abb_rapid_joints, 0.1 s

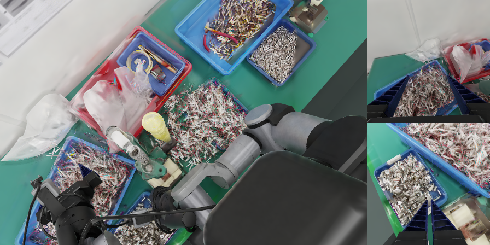R joints -35 -11 71 -111 -12 80 -62, 208 142 55, 26 46 -84, 86 -50 -1, 10. L joints -7 10 6 -138 14 85 93, 431 220 216, 78 -12 -61, -17 -99 -2, 103. Camera 197 8 1007, 13 -14 -98, -74 -67 0
T_ROB_R: MoveAbsJ [-34.9,-10.7,70.8,-111.1,-12.3,80.0,-62.2], vmax, fine, tool0;
T_ROB_R: g_MoveTo 9.5;
T_ROB_L: MoveAbsJ [-6.9,9.5,6.3,-138.0,14.3,84.6,93.2], vmax, fine, tool0;
T_ROB_L: g_MoveTo 103.4;

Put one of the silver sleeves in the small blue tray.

T_ROB_R: MoveAbsJ [-34.9,-12.6,71.1,-112.9,-13.5,79.5,-63.5], vmax, fine, tool0;
T_ROB_R: g_MoveTo 0.0;
